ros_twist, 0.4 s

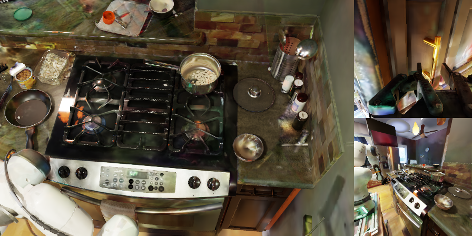R 321 523 95, 79 22 -57, -58 -3 -81, 40. Camera -189 -244 1551, 53 8 -85, 13 -99 -1

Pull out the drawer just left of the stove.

twist: {linear: {x: 0.017, y: 0.003, z: -0.015}, angular: {x: 0.00, y: 0.01, z: 0.00}}
gripper: {position: 0.000}
